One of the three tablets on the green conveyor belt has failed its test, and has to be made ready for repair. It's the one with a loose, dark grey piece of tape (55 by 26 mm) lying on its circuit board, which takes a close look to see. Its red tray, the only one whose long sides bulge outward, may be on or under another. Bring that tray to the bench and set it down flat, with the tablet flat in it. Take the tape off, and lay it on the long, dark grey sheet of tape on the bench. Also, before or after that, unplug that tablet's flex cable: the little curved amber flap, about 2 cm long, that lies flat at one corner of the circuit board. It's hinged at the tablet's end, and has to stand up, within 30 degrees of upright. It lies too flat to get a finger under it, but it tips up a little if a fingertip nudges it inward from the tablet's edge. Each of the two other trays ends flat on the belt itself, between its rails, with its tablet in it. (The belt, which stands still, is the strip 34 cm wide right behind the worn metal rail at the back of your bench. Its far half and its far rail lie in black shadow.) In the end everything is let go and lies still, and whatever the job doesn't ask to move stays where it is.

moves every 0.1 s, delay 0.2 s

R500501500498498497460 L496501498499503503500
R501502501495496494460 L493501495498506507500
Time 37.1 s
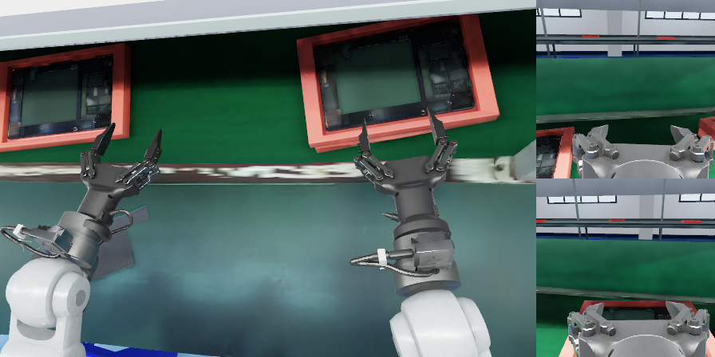C573 R514665309487529595599499514090e546648147 L410664309521531593598495479090e383655153

R501502502491492488460 L483502490497513515500e441482503
R501502504488489483476 L478502485495519520500e420470506
R502500506486486480488e569458558 L471504482494522524500
R502500506484485478500e603405590 L471503482494523525500
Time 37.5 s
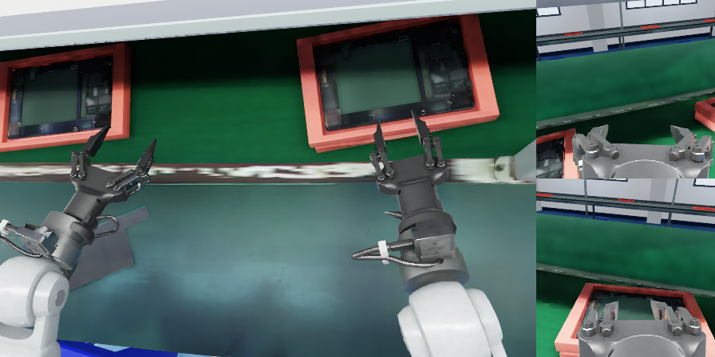C573 R514669308484543589597490522045e554644154 L406666306529538588594508466090e368650155

R509501507485482473500 L469505482493523527500
R520505506485480470500e561366596 L469506481493524526500
R528507508487478470500e532377580 L469505482494524526500
R531510507486475469500e514382572 L467506482493523526500
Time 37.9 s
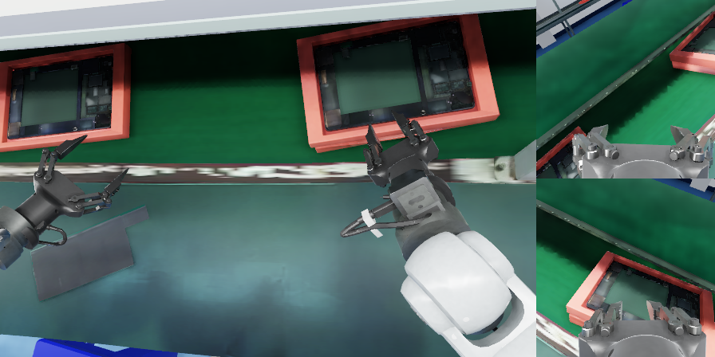C573 R509672308478563574587478544038e580621179 L396668299538555574572532439090e340633160

R540514506488470468500e507398555 L470505482493523525500
R548516507489465467500e502413542 L470505484494522524500
R555518508492461469500e501430527 L476505486495518520500
R555518508495460473500e499449517 L480504489496515517500
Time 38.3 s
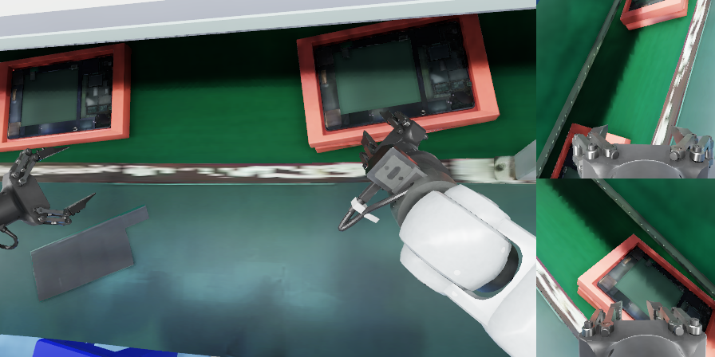C573 R507677308476578558562466571038e587594200 L382671290536577553526546415090e321607170

R546518509498465479500e497470512 L488502492497510511500
R528518508499472486500 L491501495498506507500
R507521507499481493500 L496501498499503503500
R503525509499488495500
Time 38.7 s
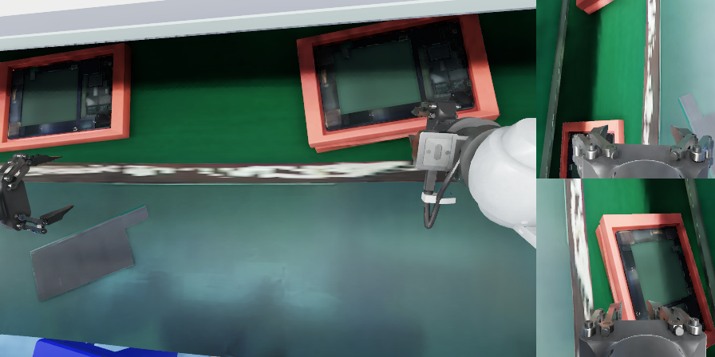C573 R521684309476588540506460591038e587578208 L375672286528586543500544410090e317597175

R498521507499494497500
R497517504
R497509502
R499504500
